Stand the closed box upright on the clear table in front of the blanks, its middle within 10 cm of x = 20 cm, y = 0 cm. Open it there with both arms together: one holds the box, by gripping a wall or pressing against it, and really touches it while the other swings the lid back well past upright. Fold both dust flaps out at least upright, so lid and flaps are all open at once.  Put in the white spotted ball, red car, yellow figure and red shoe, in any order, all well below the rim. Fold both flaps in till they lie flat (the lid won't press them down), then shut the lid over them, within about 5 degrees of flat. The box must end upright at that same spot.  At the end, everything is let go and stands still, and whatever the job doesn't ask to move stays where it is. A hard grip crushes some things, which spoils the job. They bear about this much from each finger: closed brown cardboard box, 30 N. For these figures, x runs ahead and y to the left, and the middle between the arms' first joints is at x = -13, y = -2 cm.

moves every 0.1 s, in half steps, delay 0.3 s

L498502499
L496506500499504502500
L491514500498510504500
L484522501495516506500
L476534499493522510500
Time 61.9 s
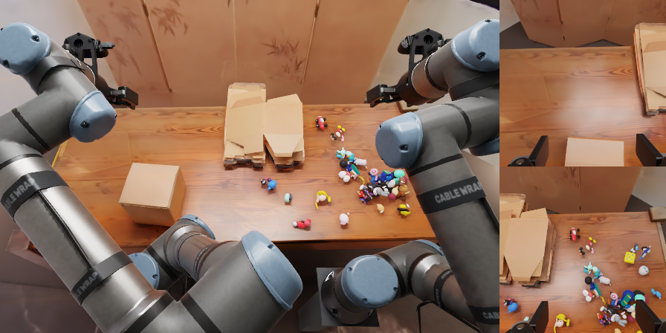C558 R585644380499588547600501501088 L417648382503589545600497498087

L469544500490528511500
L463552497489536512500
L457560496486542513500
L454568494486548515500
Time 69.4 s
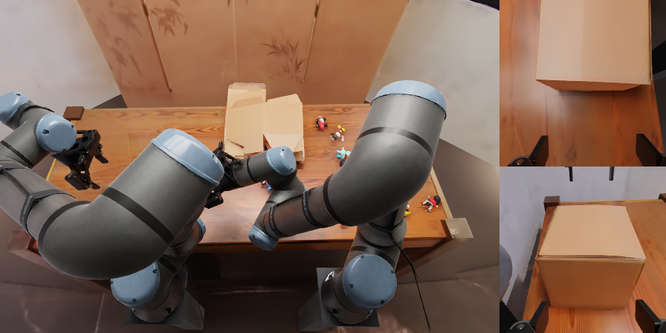C558 R456712357418557504505500600088 L389706364526597499495500400087

R493504501500500500460 L506508496498500499460
R484510501500500500460 L513518496498500499460
R478514500500500500460 L520526492498500499460
R472516502 L524534492
R470518502502502501460 L527536491500500500460
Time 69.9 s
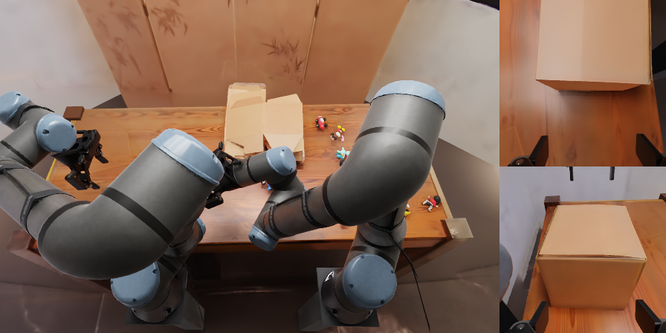C558 R456712356418557504505500600088 L389706364526597499495500400087

R468518502502502501460 L528538489500500500460
R467518503502502501460 L530538490500500500460
R467516503502502501460 L530538490500500500460
R474512503500500500465 L523528494500500500467
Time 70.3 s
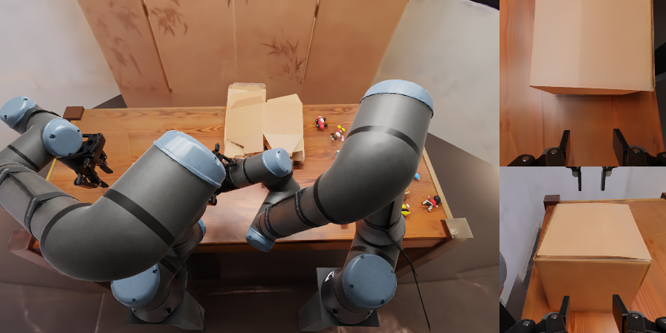C558 R453714356418557504505500600047 L391709363526597498495500400047

R474510503500500500480 L525524495500500500481
R474508503500500500492 L525522495498500499492
R477508502500500500493 L525518495499500497493
R477506502 L525516495
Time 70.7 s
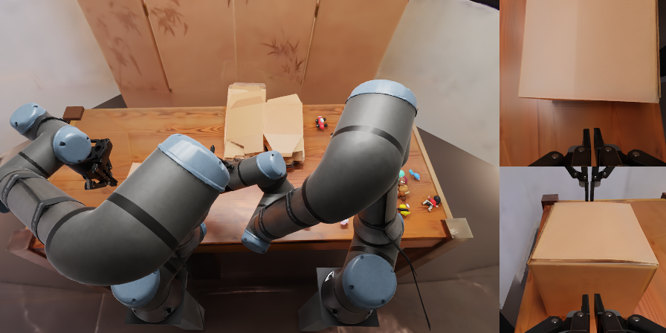C558 R449716357418557505505499600008 L394713362526597498495500400007

R477506502 L525512495
R479504503 L526510497
R480502503 L523508498
R480502503 L523506498
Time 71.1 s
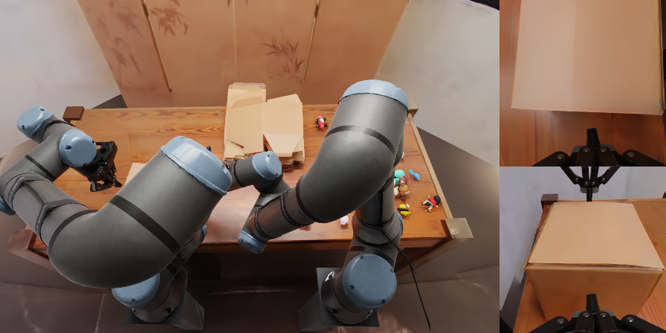C558 R447718357418557505505499600000 L397715361526596498494500400000

R483500503 L521504499
R486500502 L516502499
R487500503 L514502498
R488500501 L514502498
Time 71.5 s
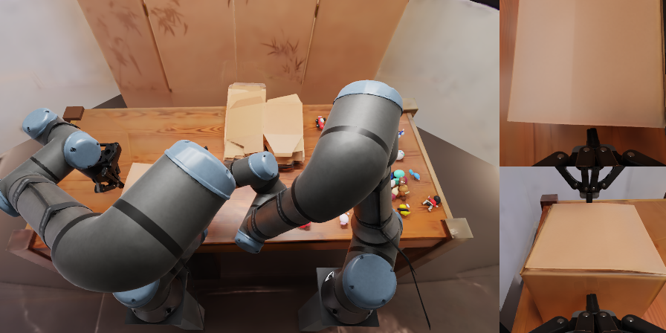C558 R444718357418557505505499600001 L400716361527596498494500400000

R490500502 L514502498
R493500501 L510502498
R495500502 L507502499
R495492502 L505494498
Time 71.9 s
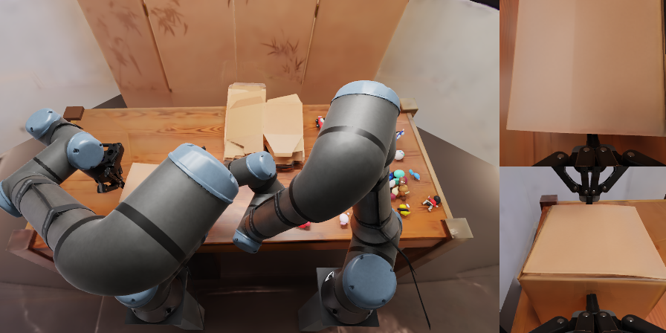C558 R443718357418557505505499600001 L402717361527596498494500400000

R497484501 L504488500
R497478501 L503480499
R497470501 L503476499
R497476501 L503480499
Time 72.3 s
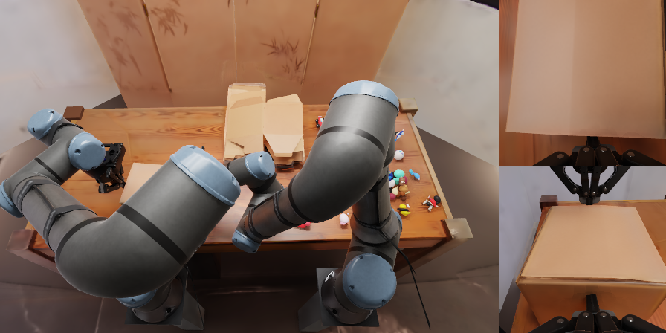C558 R443718357418557505505499600001 L402716361527596498494500400000

R497482501 L503486499
R497488501 L503492499
R497490501 L503496499
R497492501
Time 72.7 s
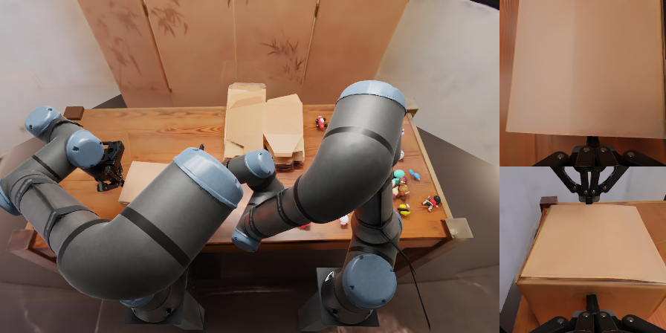C558 R442716357418557505505499600001 L402714361527596498494500400000

R497494501
R498494499 L503500499
R498494499 L504500497
R498494499 L504500497
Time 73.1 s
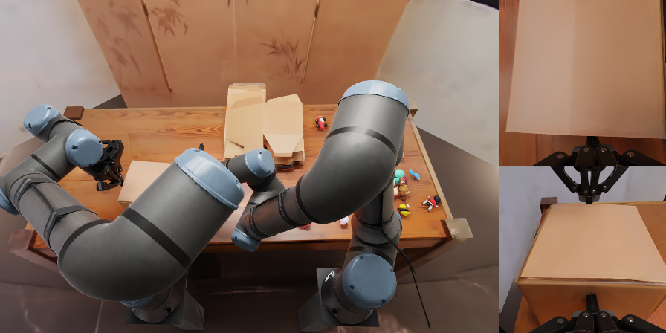C558 R442715357418557505505499600001 L402713361526596498495500400000

R498496499 L504502497
R498496499 L505502498
R500496500 L504502500
R499496502 L504502500
R499496502 L504502500
R499496502 L504502500
R500496500 L505502498
R509496505 L515502501
R521496508 L527502505
R530496511 L538502508500498500500
R534496513 L542502510
R537496515 L546502512
R539494515 L547502513
R543494517 L549502514
R539494515 L546502512
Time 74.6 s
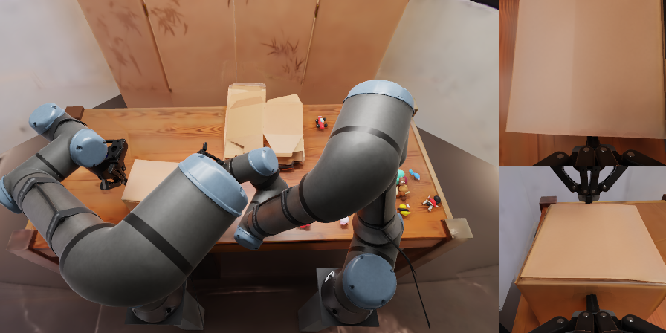C558 R445715358418557505505499600001 L405713362526597499495500400000

R539494515501498503500 L547502513
R541496516 L548502511
R544496515 L550502512
R540494514 L546502510499498497500
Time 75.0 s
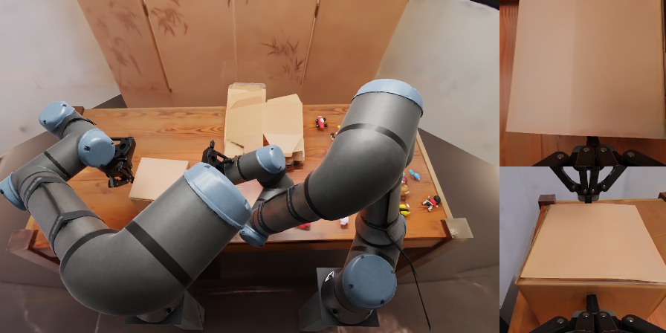C558 R450715360418557505505499600001 L410713363526597499495500400000

R540494514 L546502512
R539494515 L547502513
R541496516502498501500 L549502514
R539496515 L546502512
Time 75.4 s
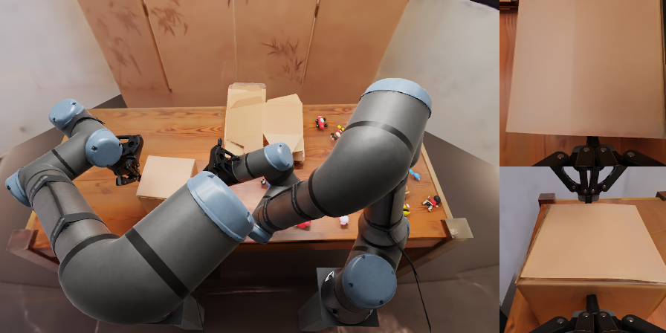C558 R455715362418557504505499600001 L415713365526597499496500400000

R540496514 L548504511
R542496515 L548504511501498498500
R544496515 L550504512
R540496514 L546502510
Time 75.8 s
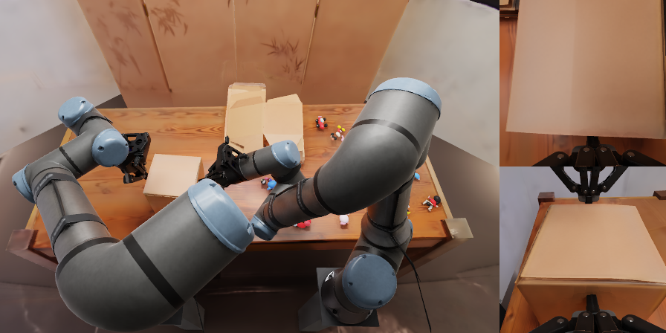C558 R460715364418557504504499600001 L420713367526597499496500400000

R540496514 L546502510
R540496514 L548502511
R542496515500498500500 L550502512
R540496514 L546502510
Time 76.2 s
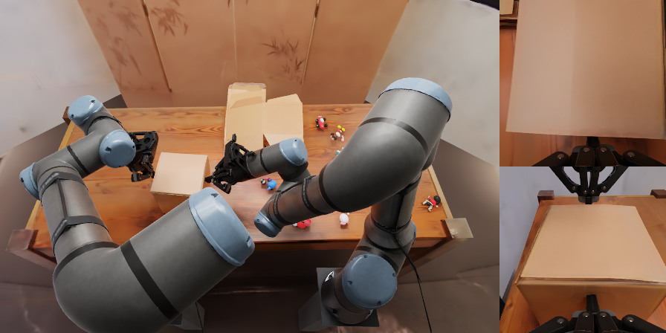C558 R465715366418557504504499600001 L425713368526597500497500400000

R541496512 L547502508498498499500
R541496512 L549502509
R544496511 L552502508
R540496509 L547502508
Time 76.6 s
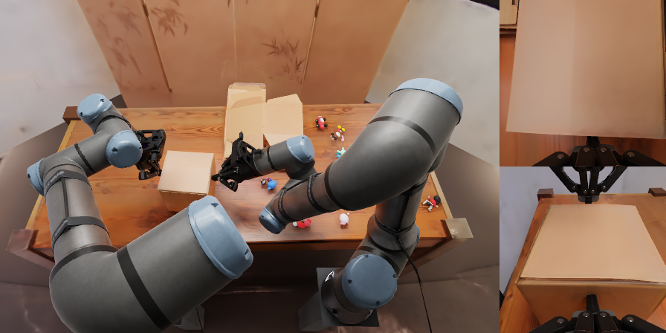C558 R470715367418557504504499600001 L430713370526597500497501400000

R542496510 L548502507
R543496508501498503500 L548502507
R545496509 L551502506
R541496507 L546502506
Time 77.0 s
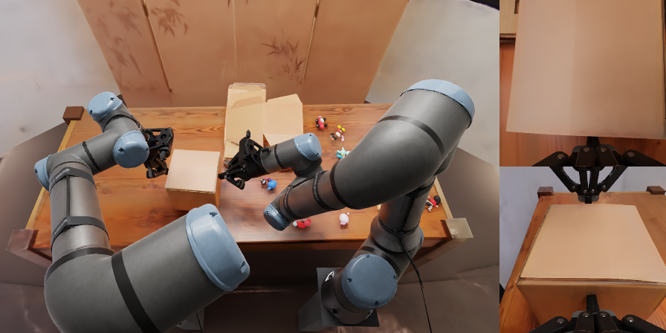C558 R476715369418557503503499600001 L436713371525597500498500400000

R541496507 L549502505
R542496506 L549504505
R544496507 L552504504
R540496505 L547504504
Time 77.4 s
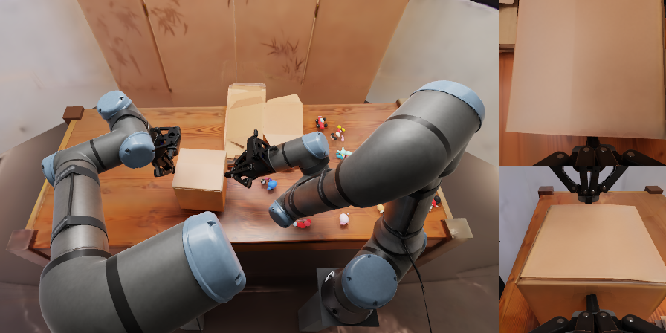C558 R481715370418557503503499600001 L441713372525597500498500400000

R543496504 L548502502
R544496502 L549502500
R546496503 L552502499
R542496501 L547502499
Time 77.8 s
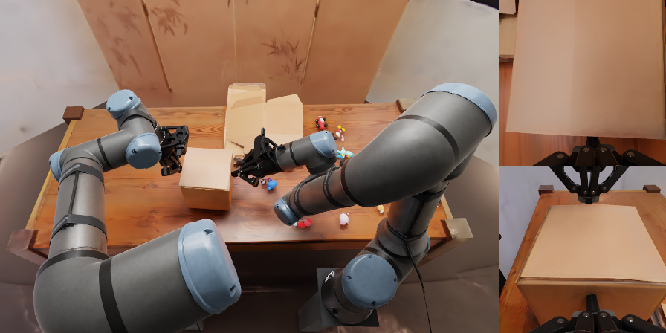C558 R486715371418557503503499600001 L446713373525597500498500400000

R542498501 L549502500
R543498499 L550502499
R545498500 L550502499
R541496498 L548502498
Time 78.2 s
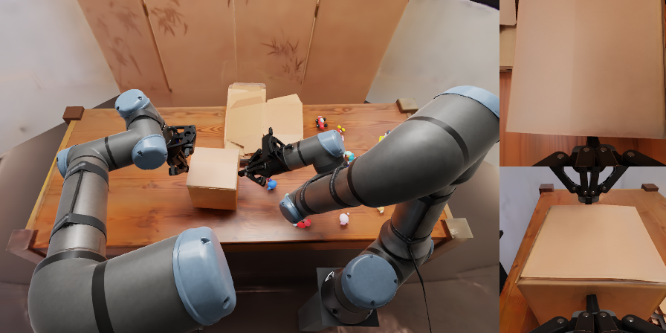C558 R491715371418556503503499600001 L451713373525597500498500400000

R538496499 L547502497
R537496498 L544502498
R534496499 L542502497
R532496498 L539502498
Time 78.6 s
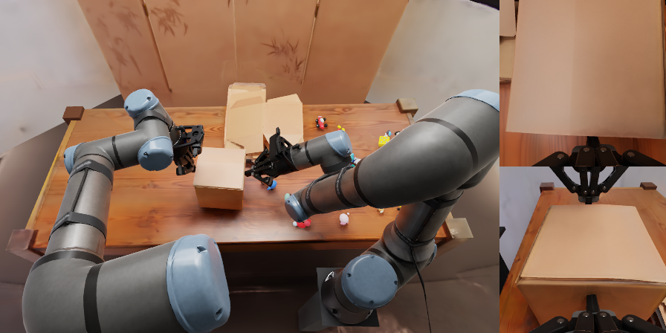C558 R496715371418557503503499600001 L456713373525597500498500400000

R530496499 L535502498
R525496499 L532502498
R523498498 L529504497
R521502499 L526506497
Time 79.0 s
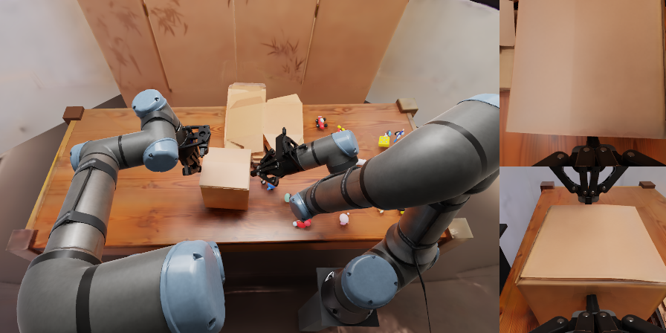C558 R501715371418557503503499600001 L461713373525597500498500400000

R519504498 L523508498
R516504499 L521508497
R514504498 L521510497
R512506499 L519508498
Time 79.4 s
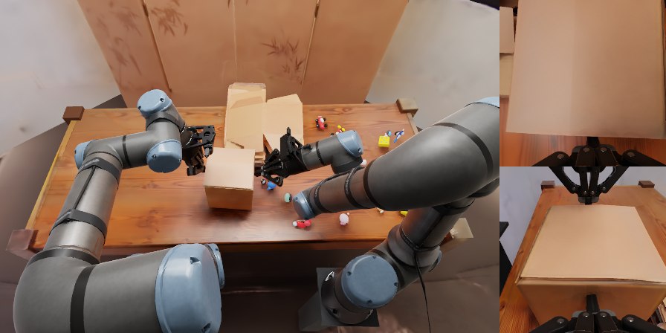C558 R504715371418556503503499600001 L464713373525597500498500400000

R510504498 L517508497
R510504498 L517508497
R510504498 L515508497
R507504499 L514508498
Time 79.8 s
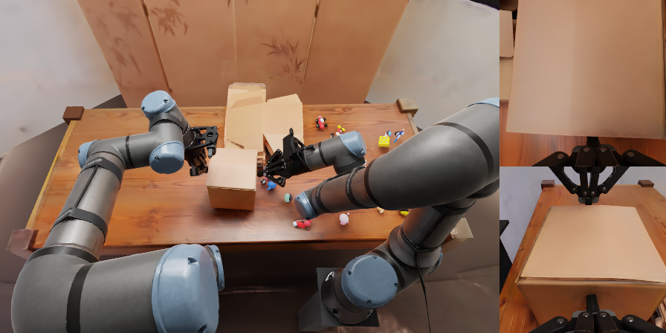C558 R506716371417556503503499600001 L466714373525597500498500400000

R507502499 L513506497
R507502499 L513506497
R505502498 L513506497
R505504498 L511506496
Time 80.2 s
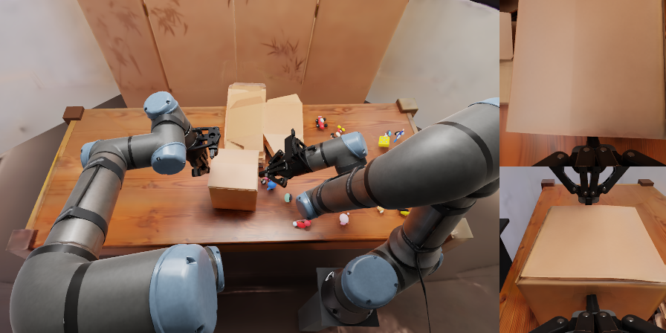C558 R507716371417556503503499600001 L467715373525597500498500400000

R503504499 L508508497
R501504498 L508508497
L505508498
R500504500 L505508498
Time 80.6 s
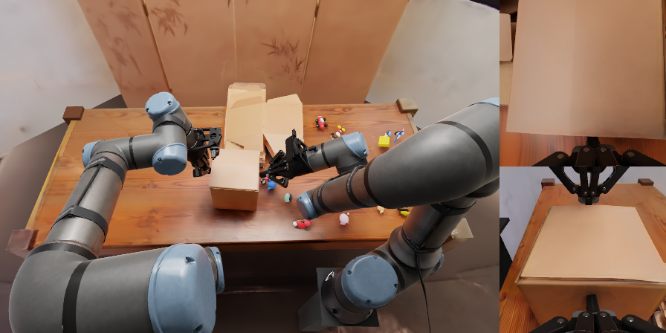C558 R508717371418556503503499600001 L468715373525597500498500400000

R500504500 L505508498
R500506500 L505510498
L505508498
L505506498
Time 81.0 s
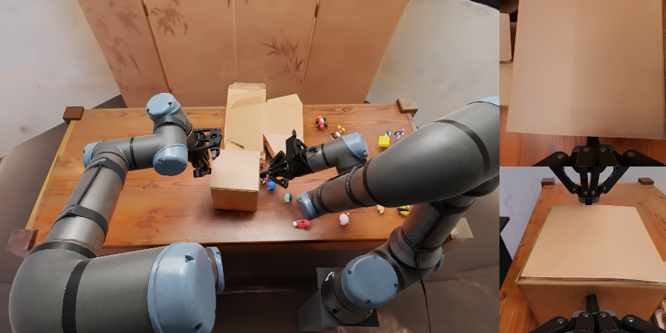C558 R508718371418556503503499600001 L468716373525597500498500400000

L506504496
L506504496
L506502496
L505502496
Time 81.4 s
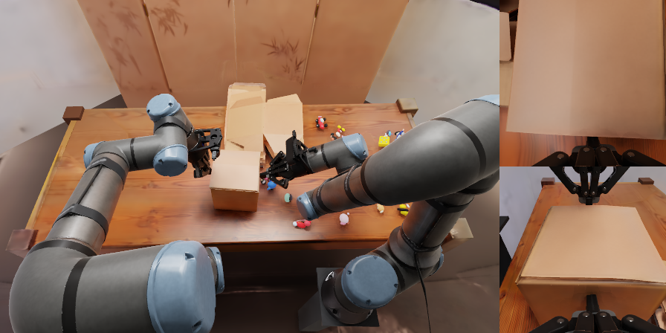C558 R508718371417556503503499600001 L468716373525597500498500400000

L505502496
L505502496
L505502496
L505502496
L505502496
L505502496
L506502496
L506502496
R509496491 L497502492500504504500
R519492485496500500500 L487500486500508509500
R519492485 L486500488500508509500
R515488479 L484496483500506513500
R509484473498500504500 L487492478499506515500
R505484469 L490492475499504515500
R500480464501500507500 L492488471500502518500
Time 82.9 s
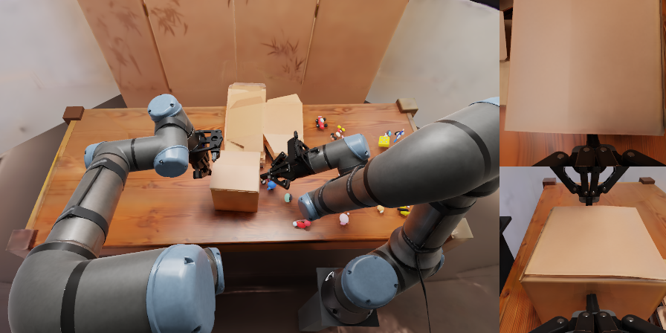C558 R509718370417556502502500600001 L467716372523597499496500400000

R499478462501500507500 L494486468502502519500
R499480462501500507500 L496486469502500519500
R498478461501500507500 L498486465502500519500
R498478459500500509500 L498488463500500518500
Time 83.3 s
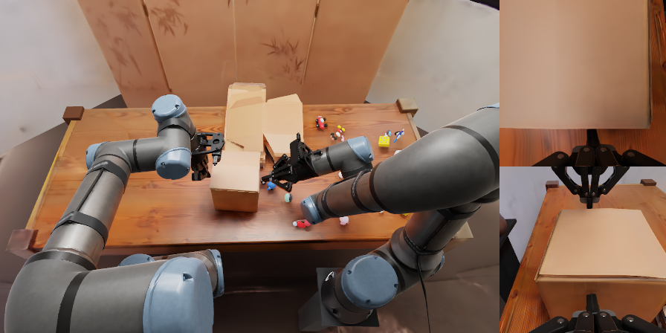C558 R510716366417555502502500600001 L466715369517599499494500400000

R498478461501500507500 L498488463501500516500
R490482461499500506500 L501490462500500513500
R483484462 L504492462500500513500
R481488466 L505494464499500511500
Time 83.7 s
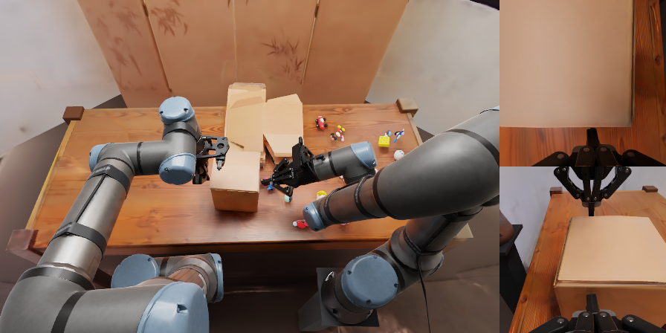C558 R510714362415553502502500600001 L465714366509600500494500400000

R483494476 L507496472501500507500
R488498485 L510498480
R491500491 L511500488
R493504496 L513500493
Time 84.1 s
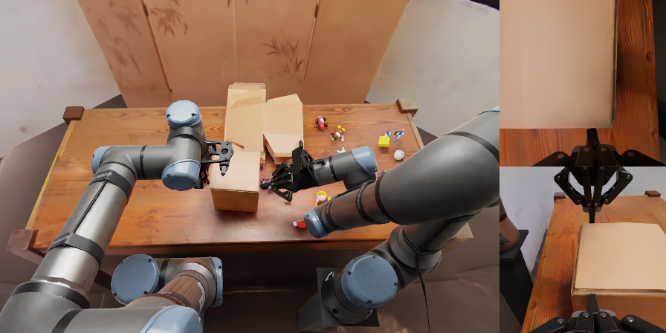C558 R508712357414551502502500600001 L466712361503600500494500400000

R495504497 L509500496
R496502498 L505500498
L504496500
L504490500
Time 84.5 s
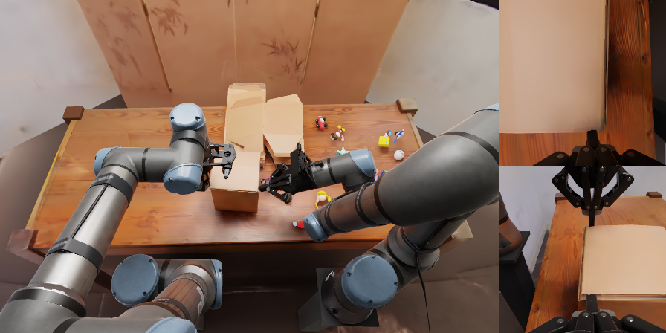C558 R507712356414551502502500600001 L467712360502600500494500400000

L504482500
L504476500
L504474500
L504474500
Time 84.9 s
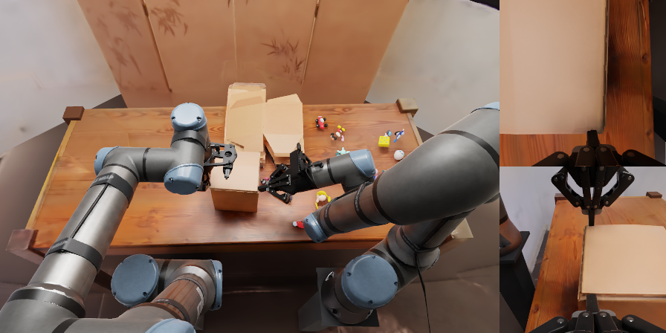C558 R507712356414551502502500600001 L467712360501600500494500400000

L504476500
L504478500
L504480500
L506480501
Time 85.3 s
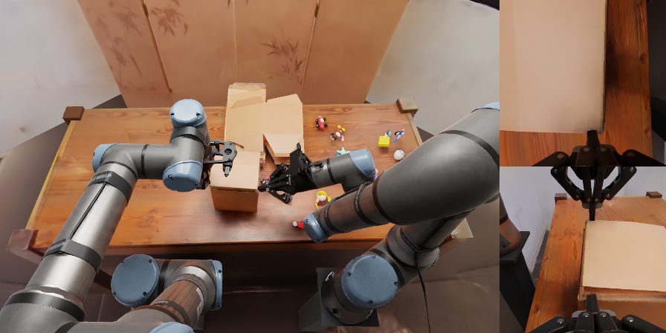C558 R507712356414551502502500600001 L467709360501600500494500400000

L506482501
L505484503
L504486502
L504486502
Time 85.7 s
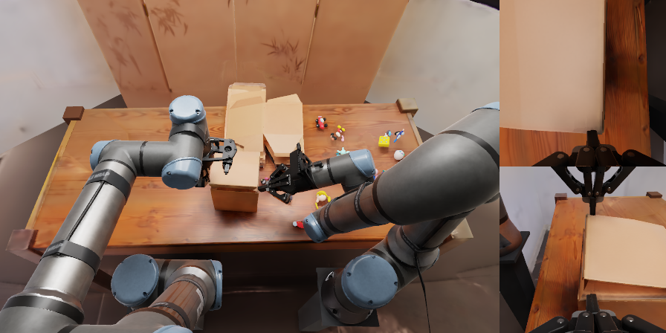C558 R507712356414551502502500600001 L467706360501600500494500400000

L504488502
L504490500
L504492500
L504492500
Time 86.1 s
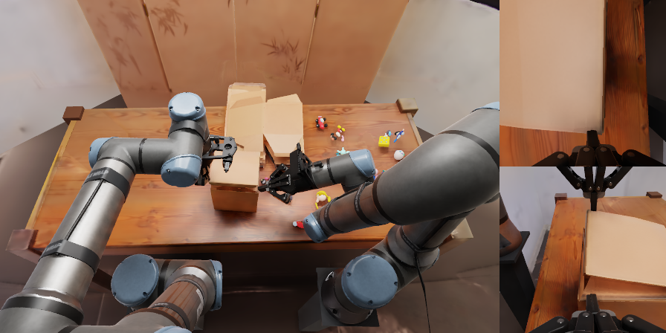C558 R507712356414551502502500600001 L467704360501600500494500400000

L504492502
L504492502
L504492502
L504492502
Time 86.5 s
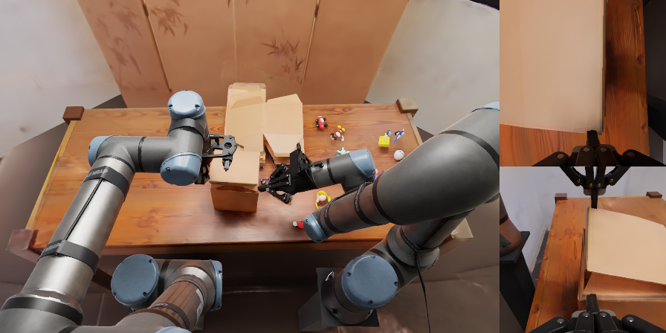C558 R507712356414551502502500600001 L467703360501600500494500400000

L504492502
L504492502
L504492502
L504492502
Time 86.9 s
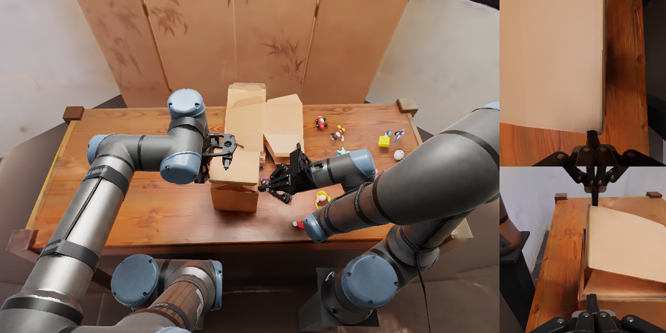C558 R506712356414551502502500600001 L467702361501600500494501400000

L504494500
L504496500
L503498499
hold
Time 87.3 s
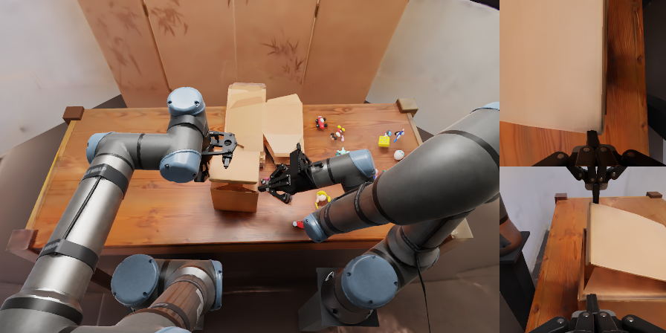C558 R506712356414551502502500600001 L467701361501600501494501400000

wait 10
R500496496 L498504499497500485500
R501490489 L492508498498500470500
R501486485502500496500 L492512498496500455500
R500482482 L494516499496500446500
R496480482501500494500 L500518500496498442500
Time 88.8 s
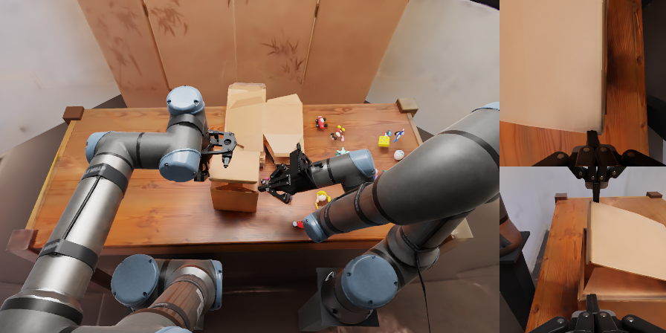C558 R506712356414551502502500600001 L467701361503600500494500400000

R491478482499500493500 L504518502497498440500
R485480486500500491500 L505516503497498440500
R481482488500500491500 L505516503498498438500
R475488492499500493500 L507514504498500438500
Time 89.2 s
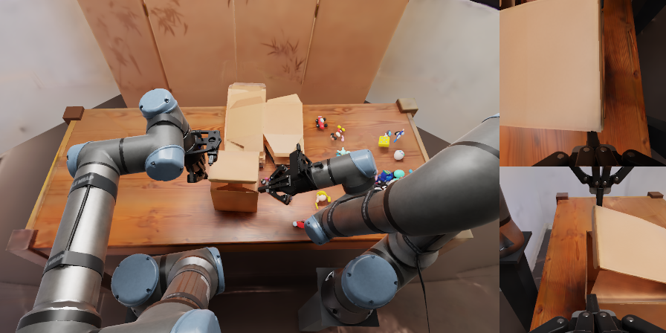C558 R506710354414552502502500600001 L466703361524597498494499400000

R471490496499500493500 L507514504498500438500
R470496498 L512514504498500438500
R469500500 L514512503498498438500
R469504500500500496500 L521510502498498438500
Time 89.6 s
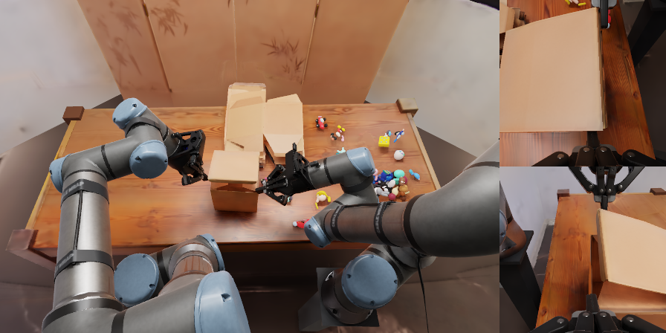C558 R504708352416555502502500600001 L467705361547588497494499400000

R470508502 L527510500498498438500
R477510502 L525506499499498450500
R484510501 L521504499498498463500
R490510502 L518500500499498475500
